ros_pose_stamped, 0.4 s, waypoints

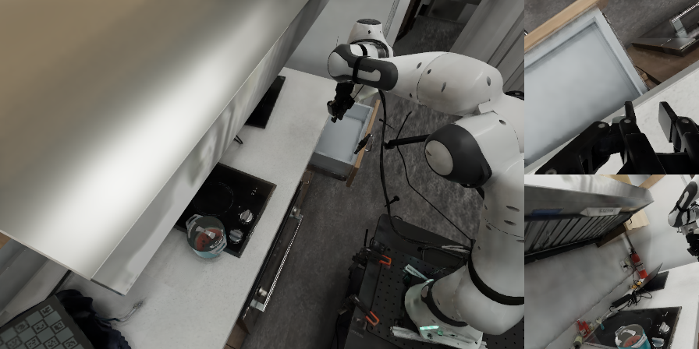R 484 -462 321, 1 11 -99, 51 85 10, 29. Camera 410 357 1065, 24 -51 -83, -90 -43 0
pose: {position: {x: 0.4836, y: -0.4619, z: 0.3209}, orientation: {x: -0.265, y: -0.963, z: -0.054, w: 0.011}}
gripper: {position: 0.0291}

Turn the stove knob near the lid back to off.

pose: {position: {x: 0.5292, y: -0.3115, z: 0.3418}, orientation: {x: -0.010, y: -1.000, z: -0.004, w: -0.002}}
gripper: {position: 0.0292}
